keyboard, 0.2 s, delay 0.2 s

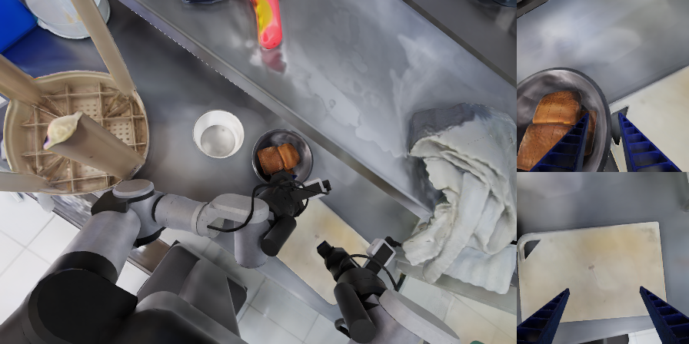R 323 625 -102, 28 91 30, 72 1 -70, 94. L 239 679 91, 62 65 43, 43 18 -89, 40. Camera 760, 18 97 17, 98 -18 0

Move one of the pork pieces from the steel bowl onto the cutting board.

R> x1 L> d1 r1 s1 x21
